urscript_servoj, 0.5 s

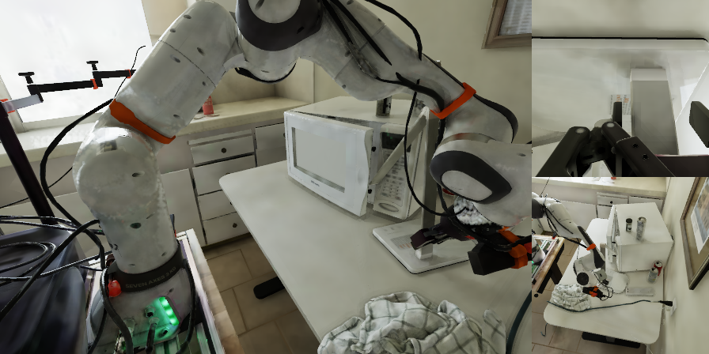R joints 3 46 -34 -98 64 111 -142, 609 -163 64, 13 53 -84, -97 22 0, 63. Camera 57 -472 518, 36 83 -42, 90 -43 -9
servoj([0.0486, 0.8092, -0.5979, -1.7025, 1.1176, 1.9352, -2.4753])
rq_move(72)

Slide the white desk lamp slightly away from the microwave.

servoj([0.0452, 0.8159, -0.5959, -1.6865, 1.1163, 1.9288, -2.4670])
rq_move(197)
